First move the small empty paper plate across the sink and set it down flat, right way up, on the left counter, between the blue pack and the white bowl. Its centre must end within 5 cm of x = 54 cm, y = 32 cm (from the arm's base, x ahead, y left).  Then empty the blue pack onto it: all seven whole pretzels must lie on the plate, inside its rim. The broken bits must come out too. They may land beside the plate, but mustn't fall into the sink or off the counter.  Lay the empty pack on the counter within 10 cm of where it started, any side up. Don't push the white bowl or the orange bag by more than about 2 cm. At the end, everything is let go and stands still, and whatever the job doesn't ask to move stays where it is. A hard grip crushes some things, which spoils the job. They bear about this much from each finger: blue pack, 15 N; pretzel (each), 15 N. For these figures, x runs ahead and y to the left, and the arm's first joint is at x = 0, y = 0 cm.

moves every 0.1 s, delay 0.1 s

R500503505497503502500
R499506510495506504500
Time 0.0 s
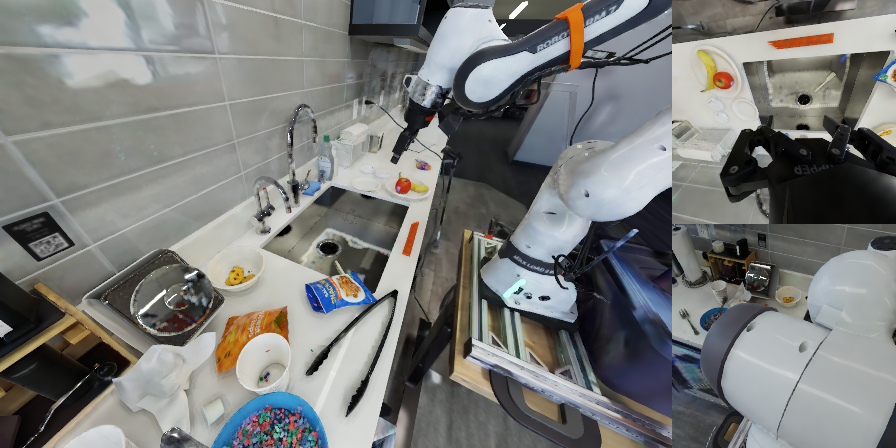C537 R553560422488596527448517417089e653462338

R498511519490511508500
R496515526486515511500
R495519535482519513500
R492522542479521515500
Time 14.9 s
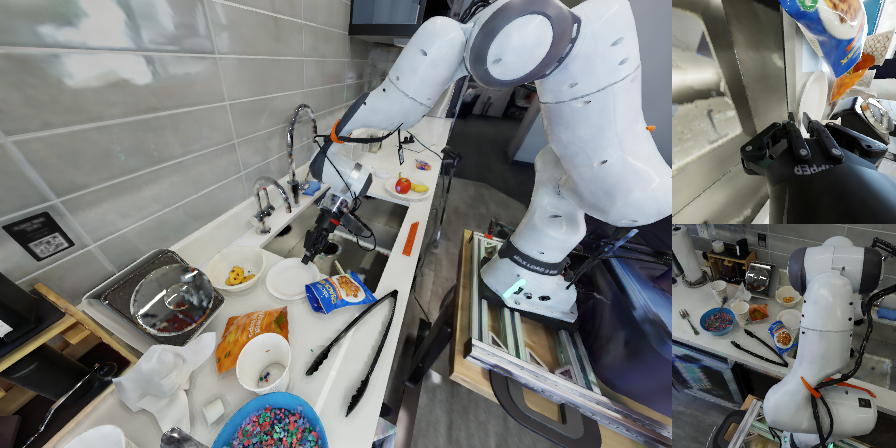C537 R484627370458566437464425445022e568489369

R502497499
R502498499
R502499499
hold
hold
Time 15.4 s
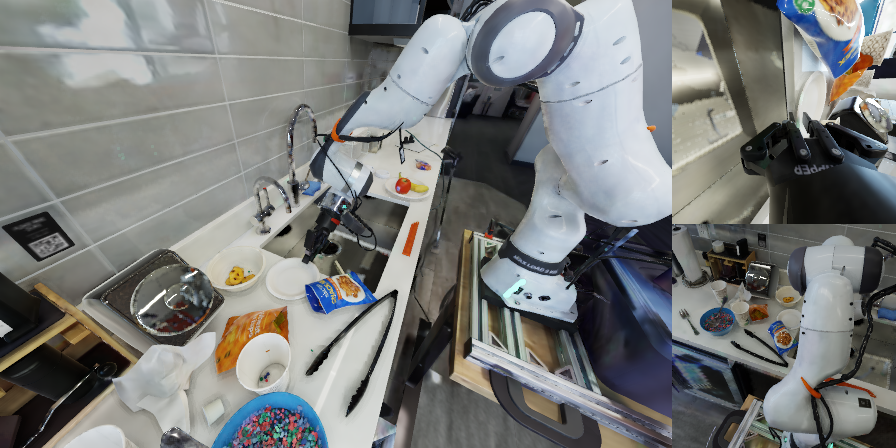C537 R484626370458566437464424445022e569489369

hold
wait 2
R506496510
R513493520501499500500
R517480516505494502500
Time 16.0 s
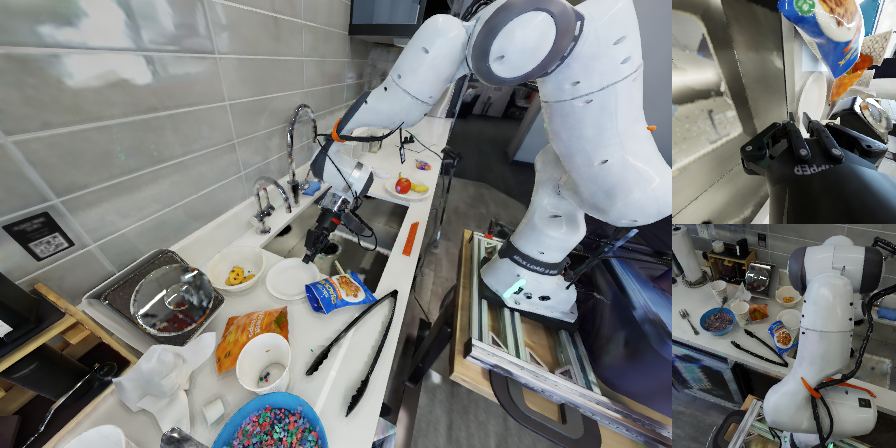C537 R485626371458566437463425446022e569488369

R520468507509489504500
R518452490515483506500
R518442477520478508500
R519447467525475509540
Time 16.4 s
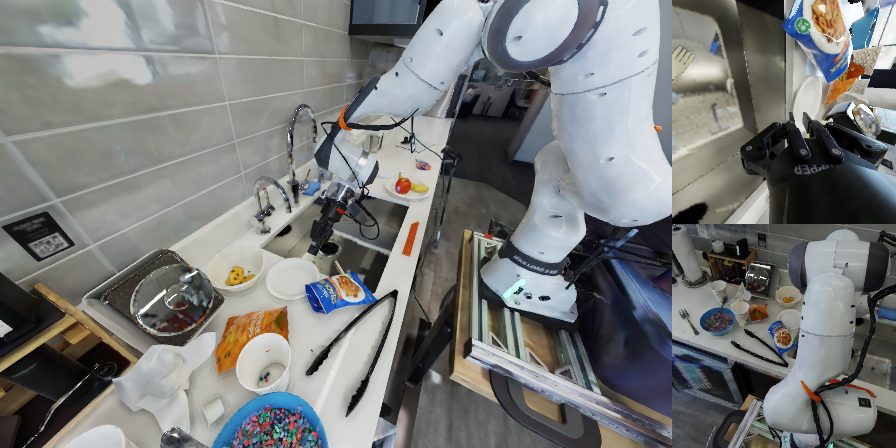C537 R489618374462569439471428437022e575482367

R521454460528473510540
R525473457529472511540
R527489458529472511540
R526503461527473511540
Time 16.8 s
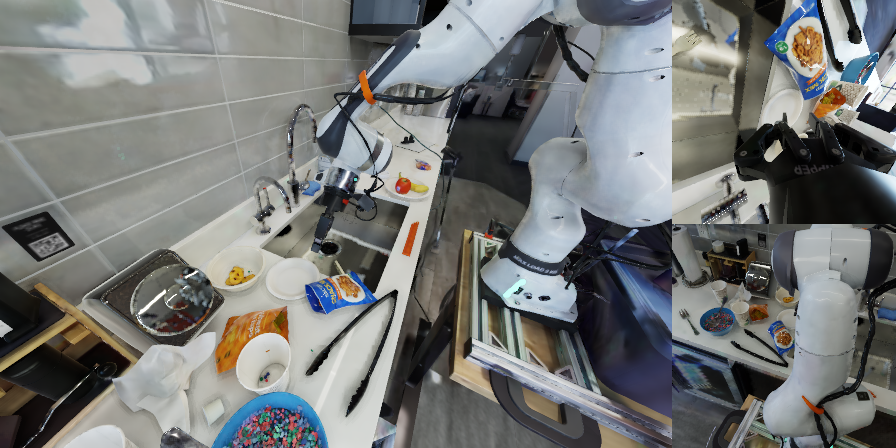C537 R493605361469580448496445417049e587470358

R524511464526475510534
R519513470523477509525
R515512474521479508516
R510509480518482507506
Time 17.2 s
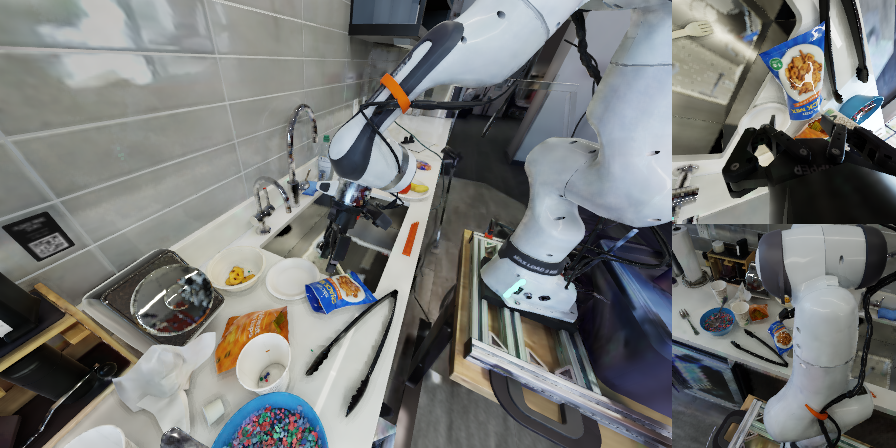C537 R500608348472588461520465408085e593467352

R507506484516484507500
R504504489512487506500
R502502492510490505500
R499499497507493504500
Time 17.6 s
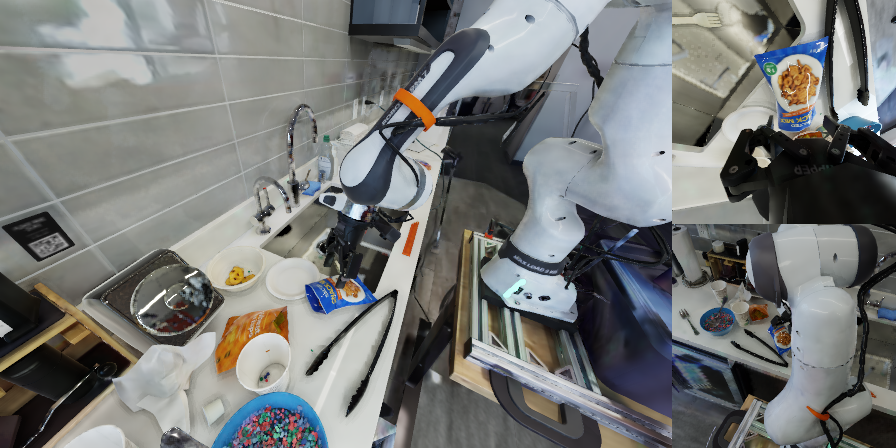C537 R503611342474591469534478408088e594467349

R497498500505495504500
R495497502504496503500
R495497503503497503500
R495497502503498503500
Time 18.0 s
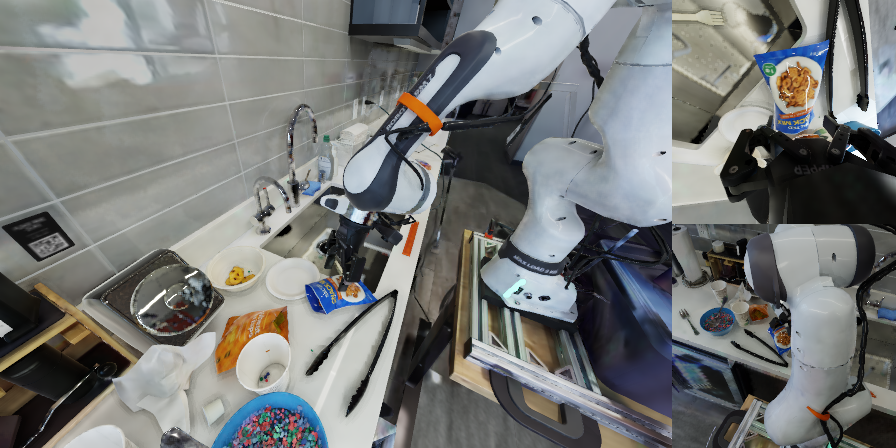C537 R504611341474592470537481409088e594467348

R495497502503498503500
R496497501502498502500
R497498500
R498499501
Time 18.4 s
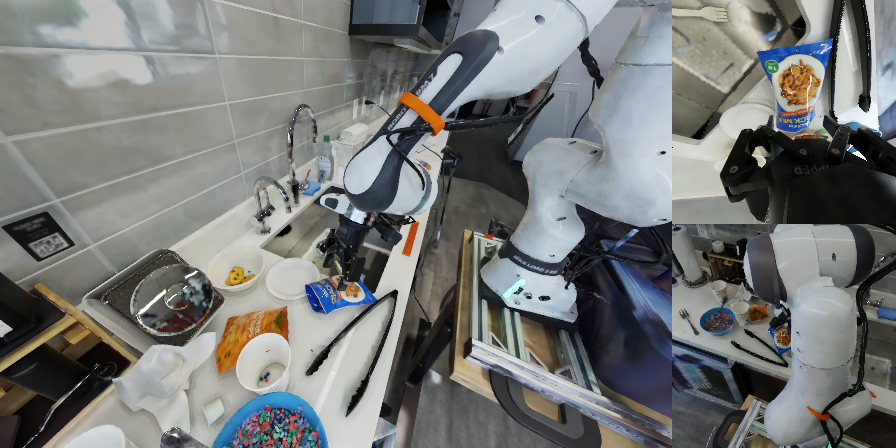C537 R503611341472592472538484409088e594466348

R498500502
R499500502
hold
hold
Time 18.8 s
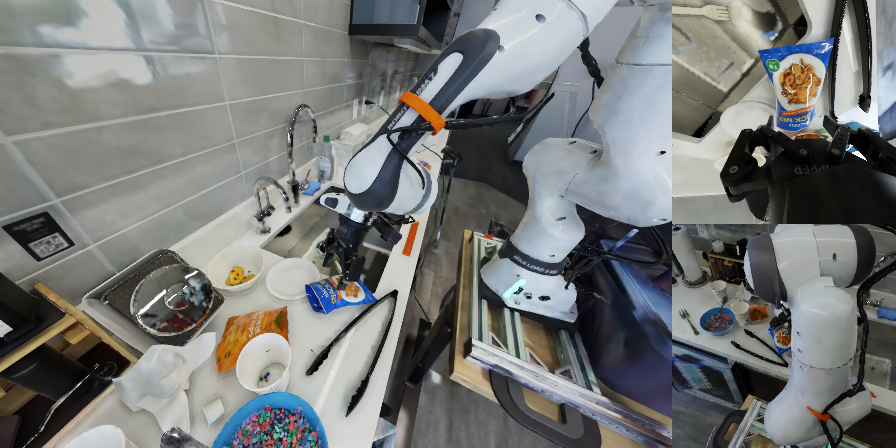C537 R503610341472592472539484409088e594466348

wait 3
R500510498
R500519497
R501526497
R500531497
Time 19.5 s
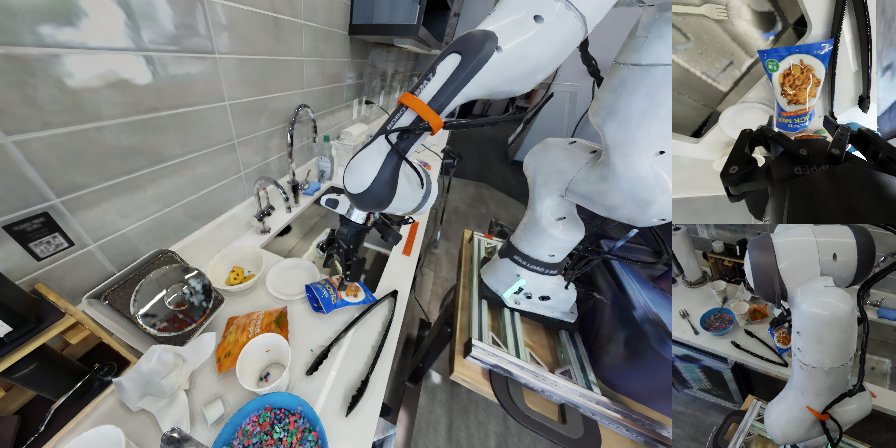C537 R504612341472592471540484410088e593467348

R498530499
R495526499
R494520499501501501494
R495514498501501501494
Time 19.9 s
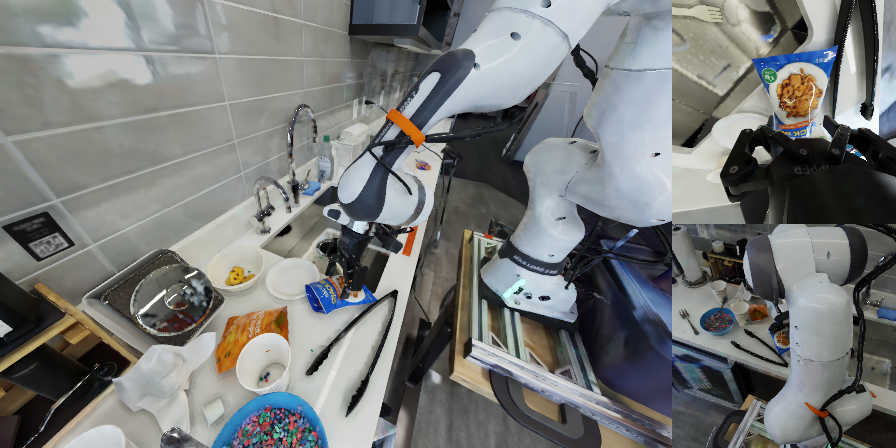C537 R505618340473592471540483410087e589469347

R495511497
R496510497
R496512498
R497515499
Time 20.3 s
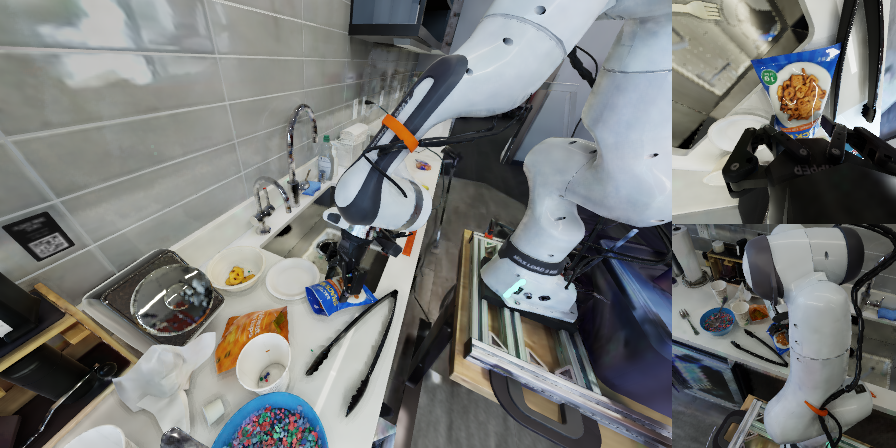C537 R505619339472591471541484410082e588470347

R497518500
R496520500
R496520501
R495519501
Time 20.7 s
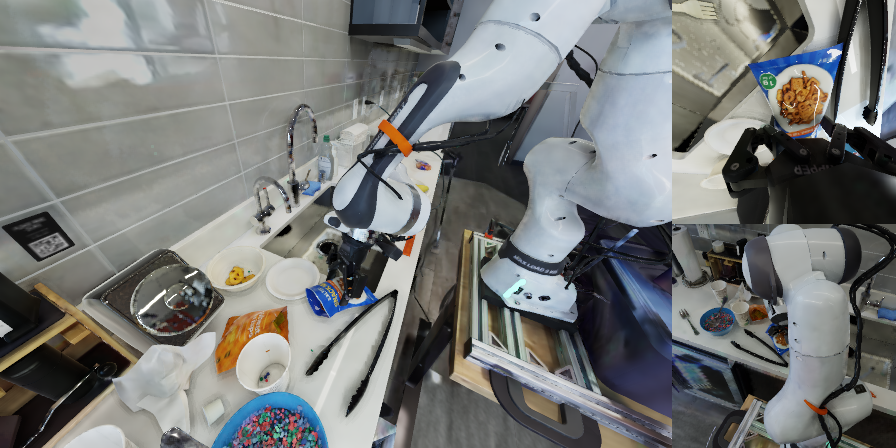C537 R505621338472591470541483410082e586471346

R496516502
R496514502
R497514502
R497514502
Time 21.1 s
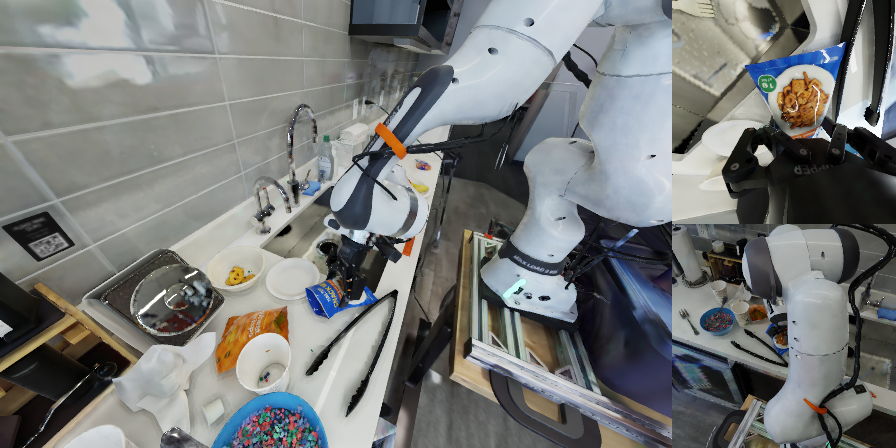C537 R505622338472591470541483410083e585472346

R497514502
R497513502
R497513502
R498511502
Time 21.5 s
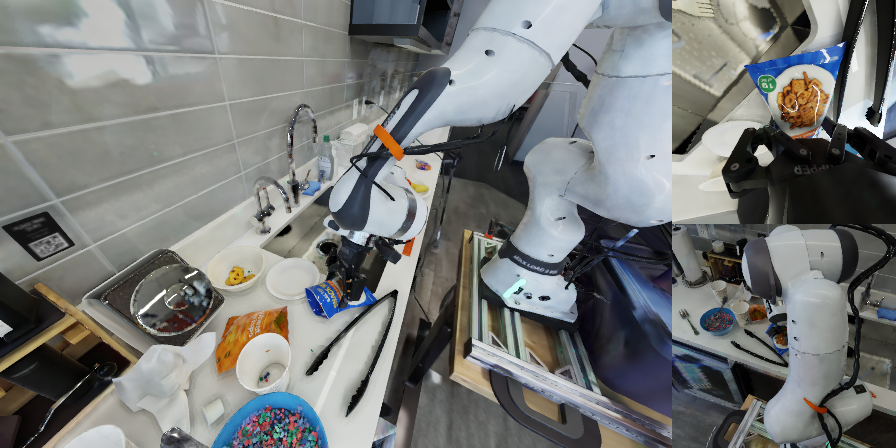C537 R505623337471591471540484410083e584472346

R499510503
R500509503
R501509503
R501509503
R501509503
R501509503
R501509503
R501509503
R501509503
R501509503
R504498498
R506486493
R509474493
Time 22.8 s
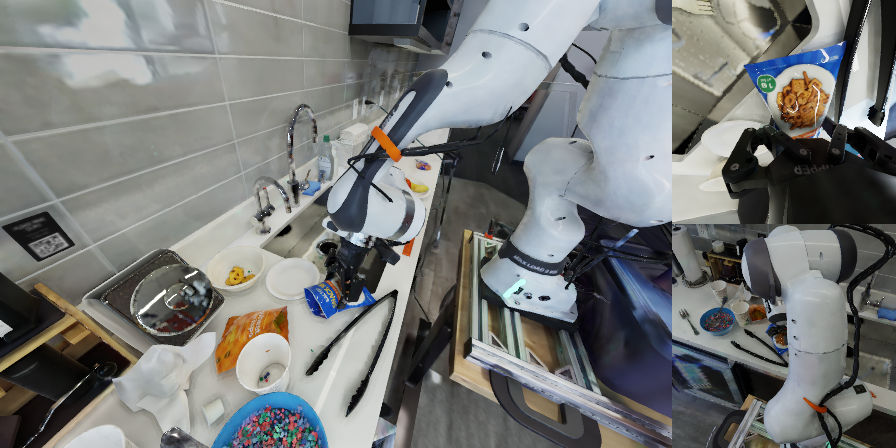C537 R504624337471591471540484410083e584473346

R513463494
R508462509499500499500
R502466524498499499500
R495476539497499498500
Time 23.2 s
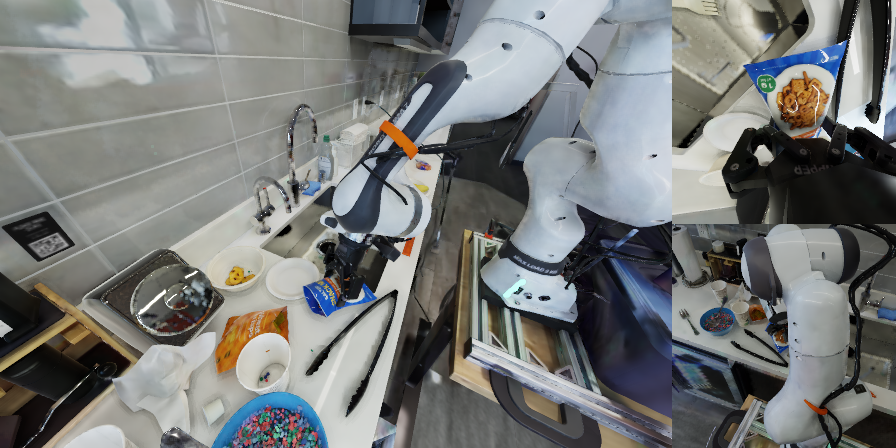C537 R503619338472592473541486410083e586471346

R491485547495498497500
R487492549494498496500
R482495548494498496500
R481498542495498496500
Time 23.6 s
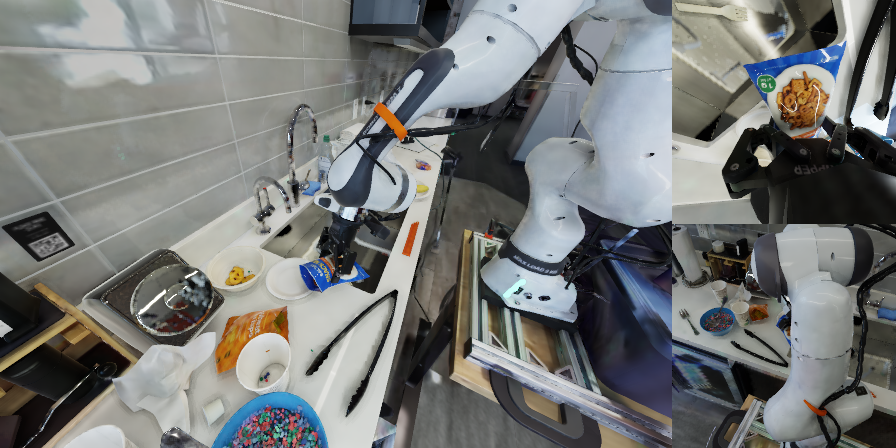C537 R499616353473592471542485411083e587470351

R481501537496498496500
R485501527496498496500
R489500519497498496500
R494498509497498497500
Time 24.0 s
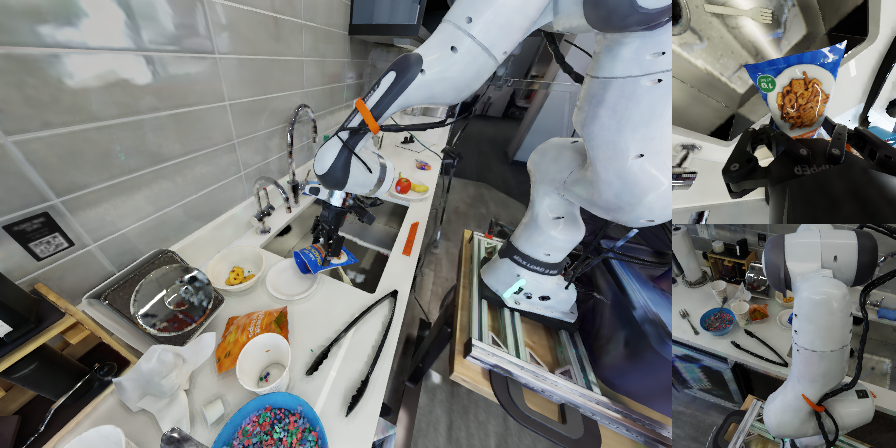C537 R494617365475592469543482412083e583473355

R499496502497498497500
R502494497497499497500
R504492497497499498500
R505491497498499498500
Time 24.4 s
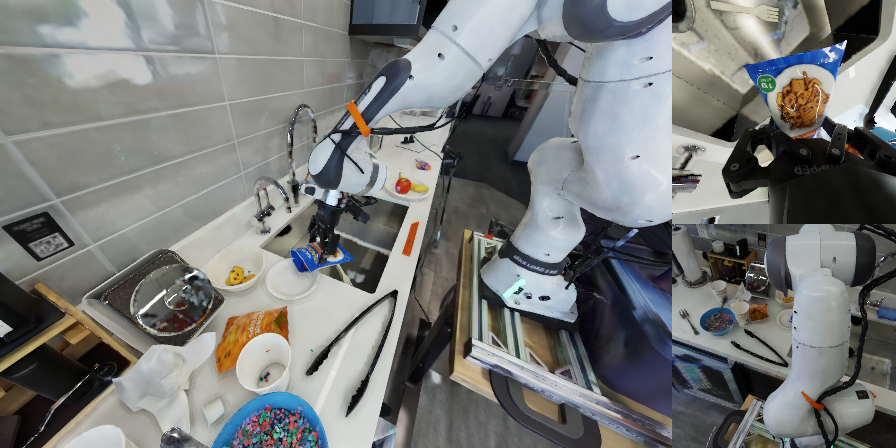C537 R491619368476592469544481412083e580475356

R505491497498499498500
R505491497
R504491497
R503492497
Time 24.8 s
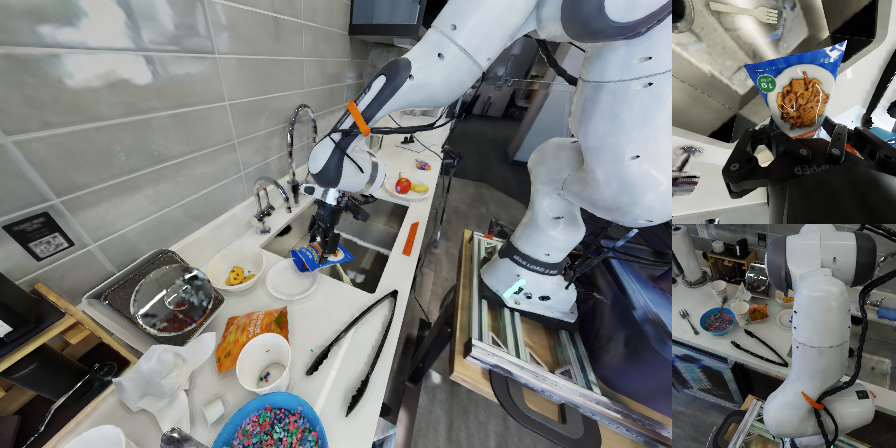C537 R492619368478592467545480413083e580475356

R503494497
R503497497
R504500498
R504501499
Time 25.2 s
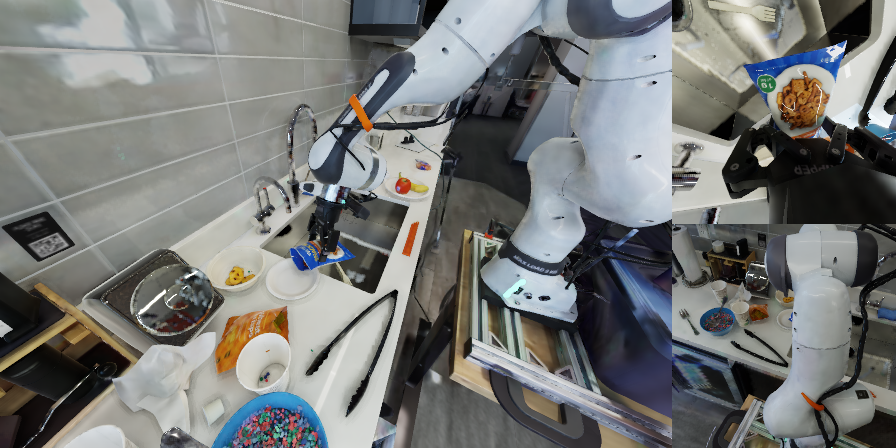C537 R491616367477591466544479413083e581475356

R503501500
R501501501
hold
hold
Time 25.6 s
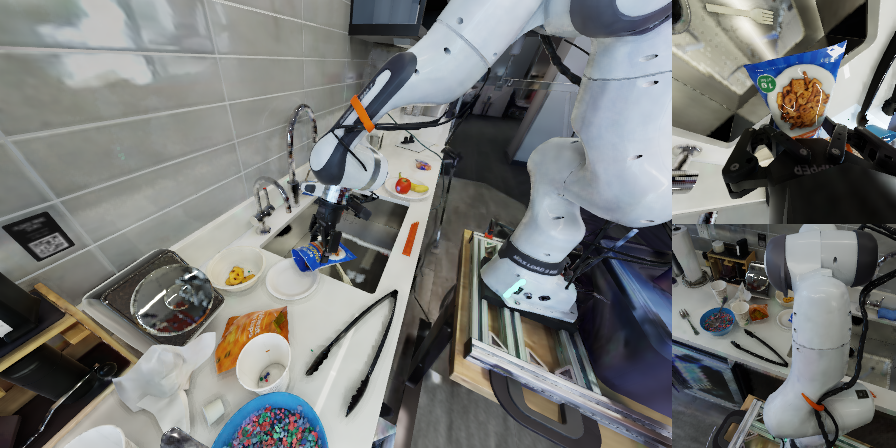C537 R492617367478592466544479413083e581474356

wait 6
R499500501503500496500
R498500500505500492500
R496499499507501489500
R494498497508501487500
R494499496507501487500
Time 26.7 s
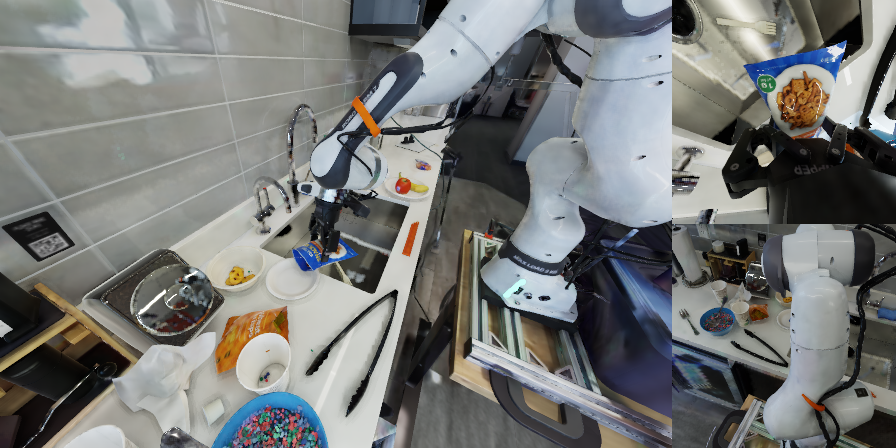C537 R493616368485595473543481412083e582474354

R494501497507501487500
R495503499506501487500
R495505501506501488500
R494506502506501488500
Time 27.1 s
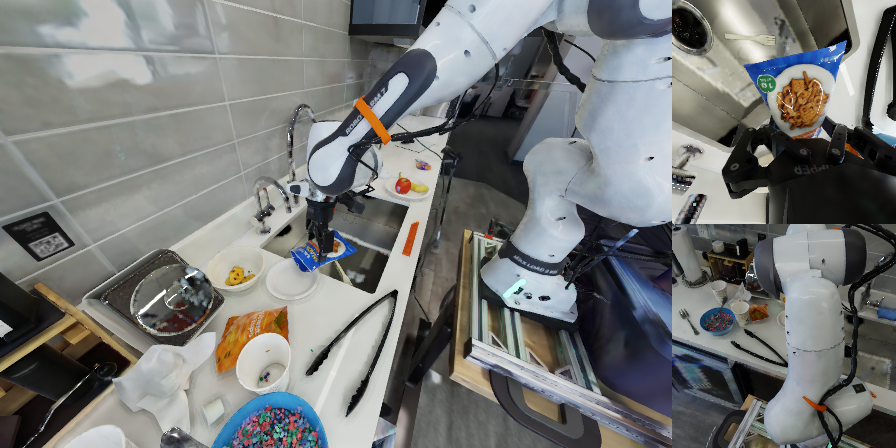C537 R492614366495598480541484410083e581474350

R494506502506501488500
R494506501506500488500
R494505500507500488500
R493504500507500487500
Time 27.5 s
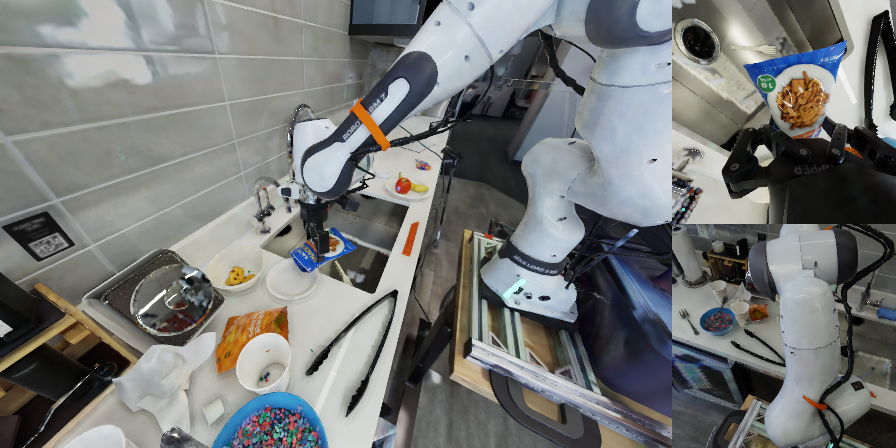C537 R492613366504599486539486409083e580476347

R493503500508501487500
R493502500508501486500
R493502501509501486500
R492501501509500486500
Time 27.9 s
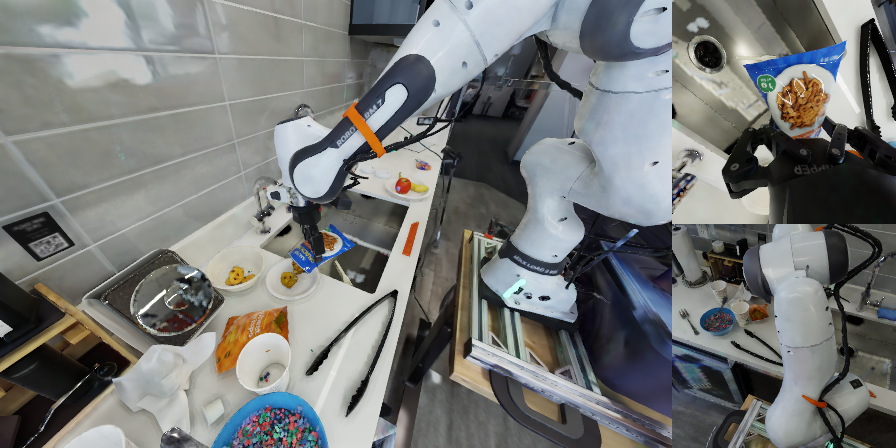C537 R491611365514599493537488408083e577479344

R492500501509500486500
R491498500510500485500
R490497499511501484500
R488495498512501483500
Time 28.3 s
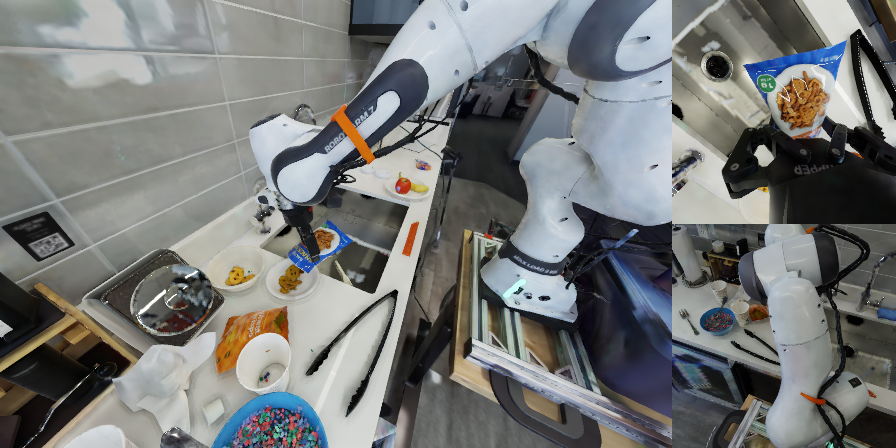C537 R490609364526597501536492407083e573483341

R487493497513500482500
R486492497513500482500
R486491497514500482500
R486492498513500483500
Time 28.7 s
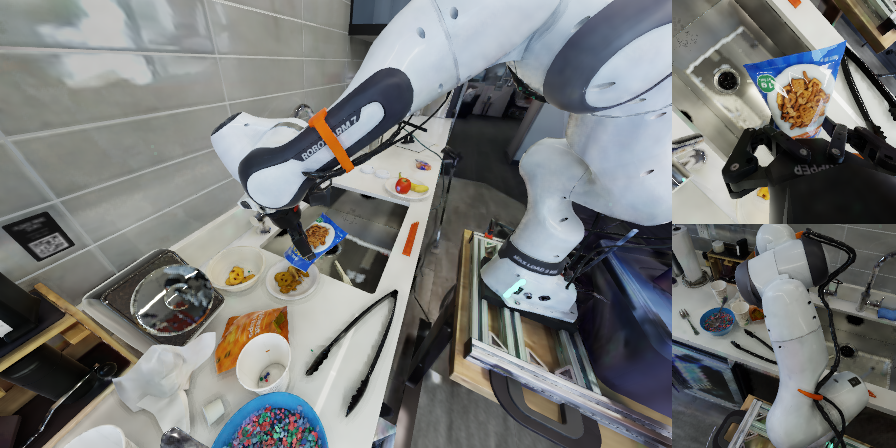C537 R488604362540591511535496406083e568490338

R487493498512500484500e468553499
R488497499509500487500e472548502
R490500500507500489500
R493505501503501492500
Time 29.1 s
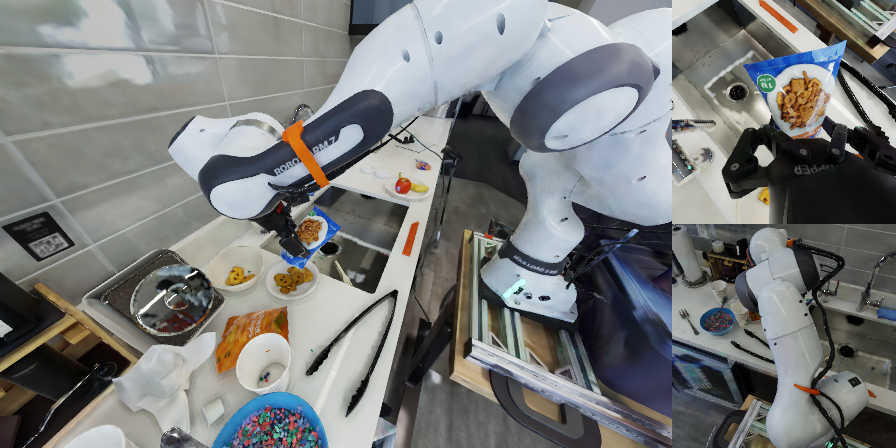C537 R485599361550584521535503406083e563499336

R495507501501501494500
R498508501500501495500
R499508500500501496500
R500508499499501496500
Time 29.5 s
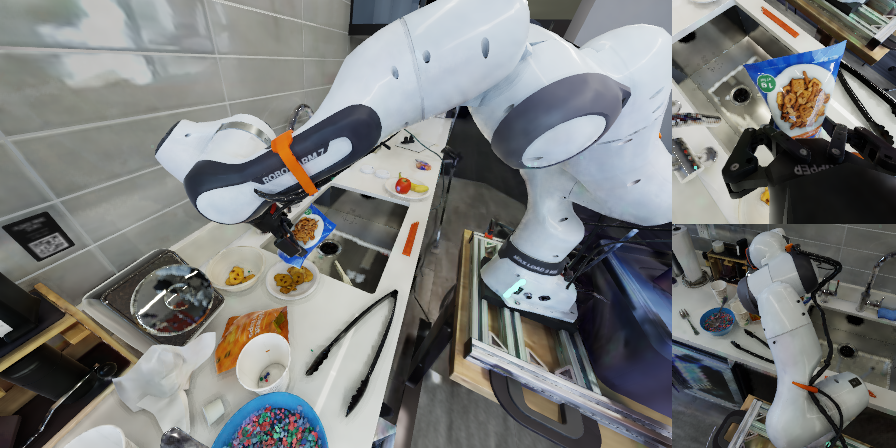C537 R484598362553582524535504407083e560504336

R501508498499501496500
R500507499
R498505499
R498502499
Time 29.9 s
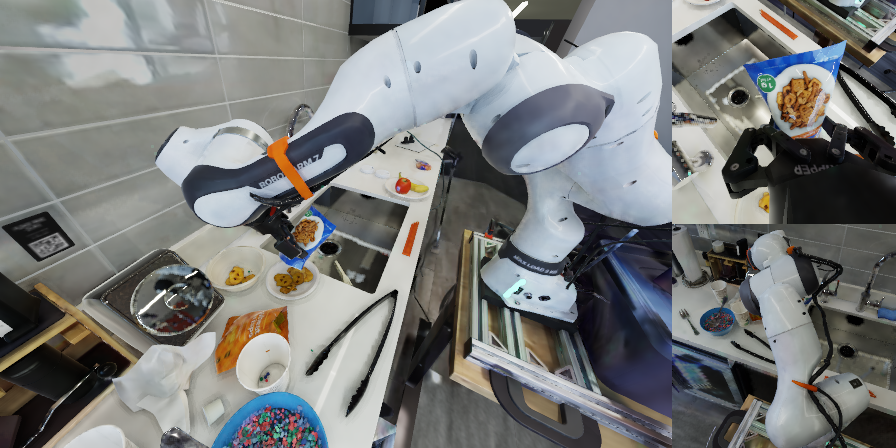C537 R484600361556580523535503406083e558506337

R498499498
R499497498
R500497499
hold
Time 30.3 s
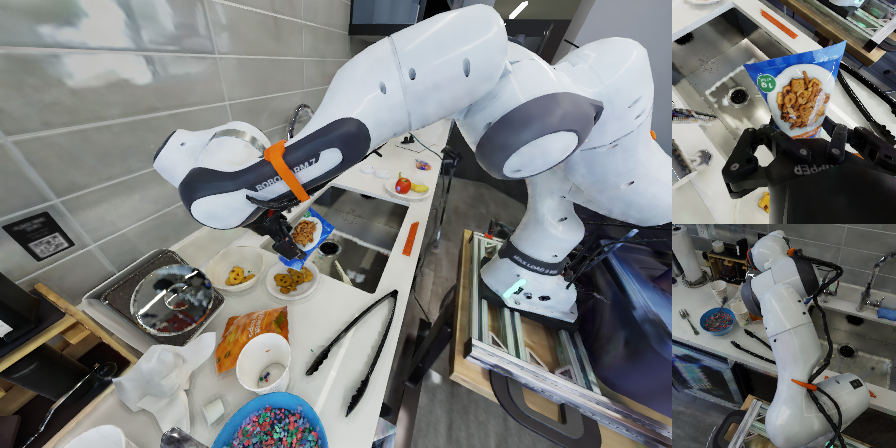C537 R483600361556580523535502406083e558508338

R502500500
R502500500
R502500500
R502500500
R502500500
R506501499497499504500
R509502498494498507500
R514503495489496513500
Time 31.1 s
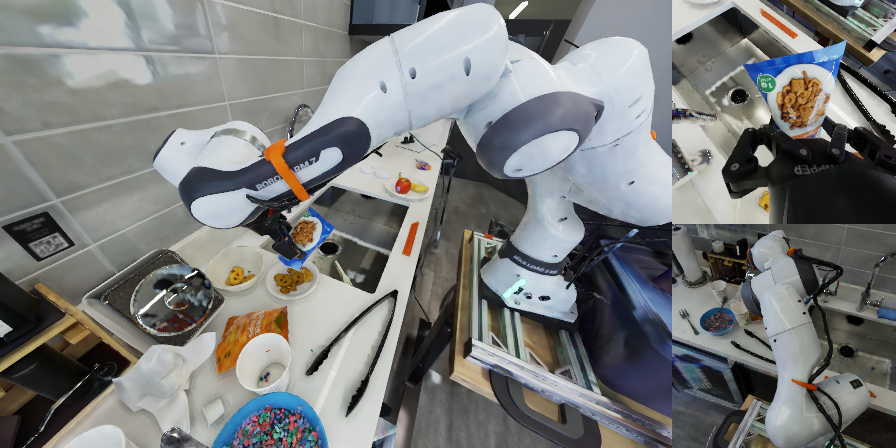C537 R483601362555580522535503406083e558506337

R519502491485494516500
R528502486480492521500
R535502482476491524500
R540504477473489525500
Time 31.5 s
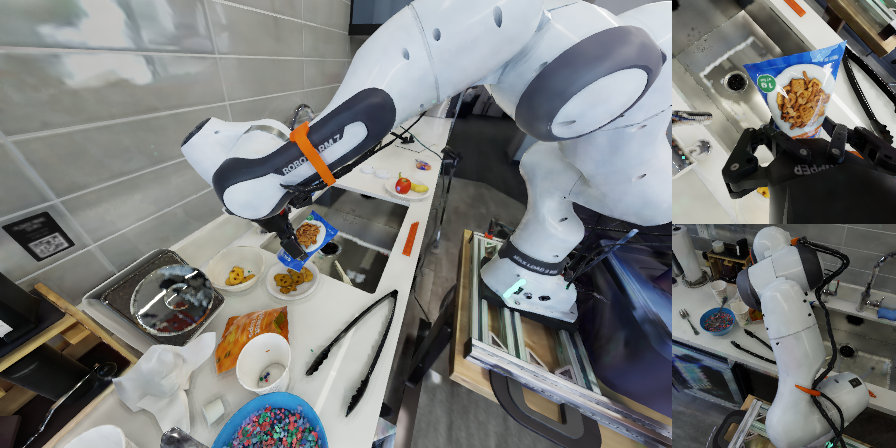C537 R484603362540590516540499408083e566494338

R544506473471488525500
R543510466471487525500
R538512461471486525500
R532514459473485523500
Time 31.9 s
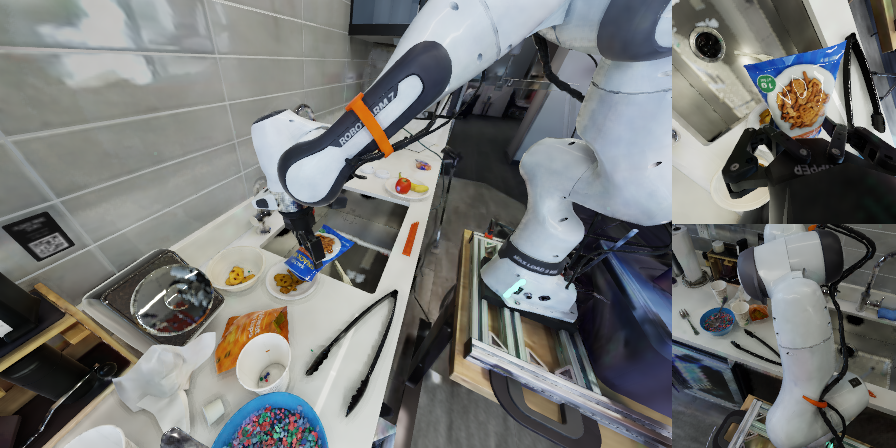C537 R492607353518598494552485416083e579478342

R526515460476485522500
R520514465480486519500
R515513470483487518500
R510512478486489515500
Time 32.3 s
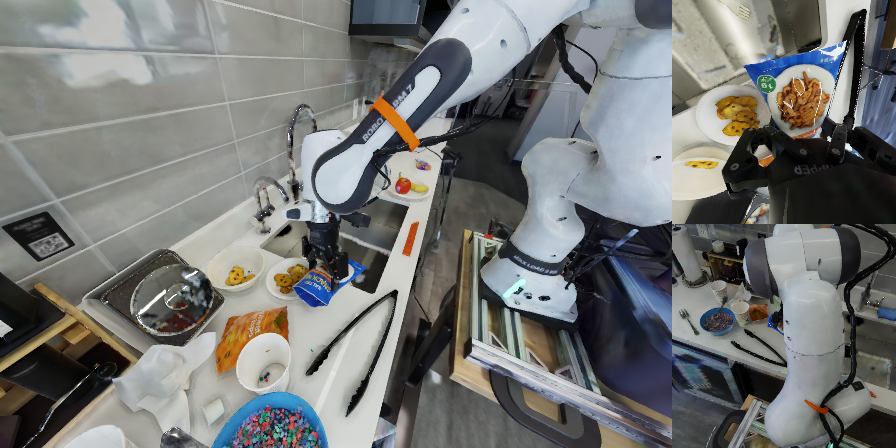C537 R499613339503595469567476430083e584472347

R507511484489491513500
R503514493493494510500
R500519499496497508500
R498523504499499506500e486510507
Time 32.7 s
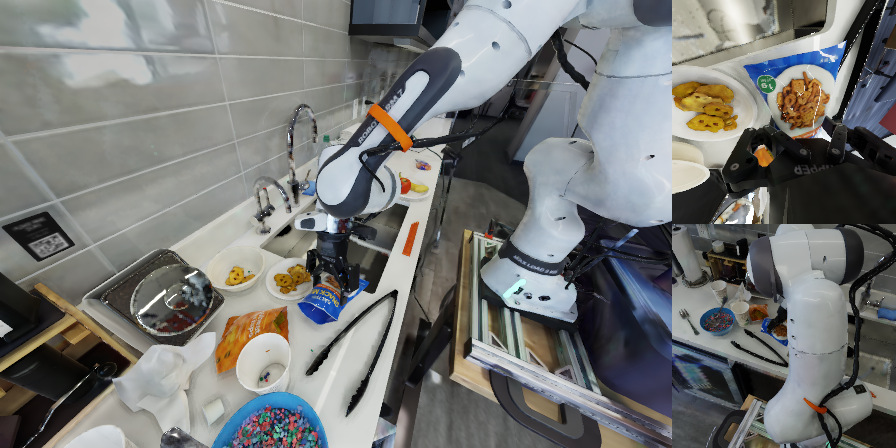C537 R502617331497590457575474440083e584473348

R497525507500500505500e484511506
R497520509501500504500
R495514510501500504500
R494508509502501504500
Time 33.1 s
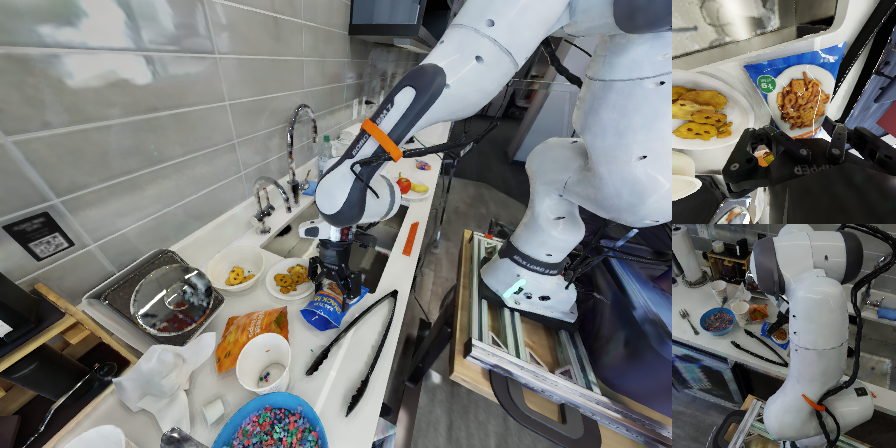C537 R503622330496589455577474441083e581475349

R492504508502501504500
R492503508501501504500
R493503508501501503500
R494504508
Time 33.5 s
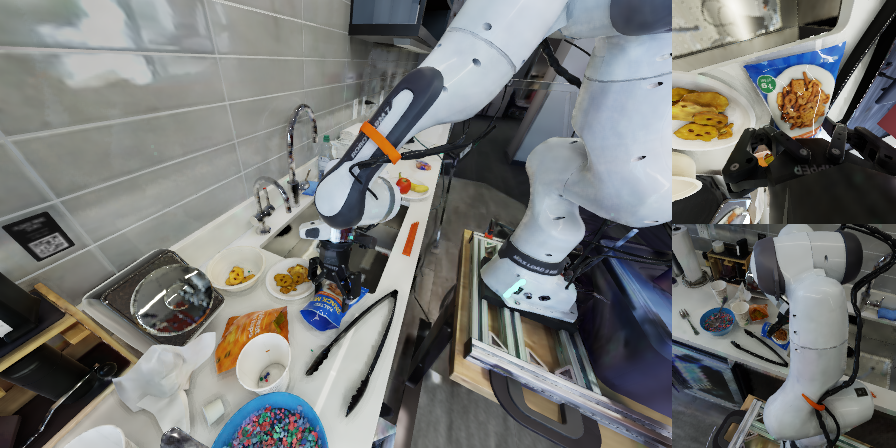C537 R503622331495590456577475441083e581475350

R496504506
R497503503
R498502501
hold
